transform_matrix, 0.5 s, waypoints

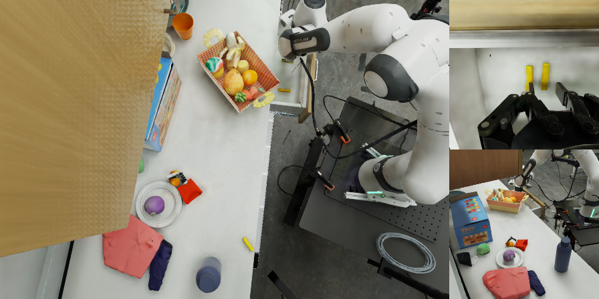R 508 -366 -118, 2 -1 -100, -29 96 -1, 42. Camera 496 343 995, 8 -18 -98, -91 -41 0
matrix: -0.958 -0.285 0.024 0.508 -0.285 0.958 -0.007 -0.366 -0.021 -0.014 -1.000 -0.118; gripper: 0.042

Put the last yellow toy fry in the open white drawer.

matrix: -0.987 -0.134 -0.088 0.440 -0.144 0.983 0.113 -0.218 0.071 0.124 -0.990 0.028; gripper: 0.041
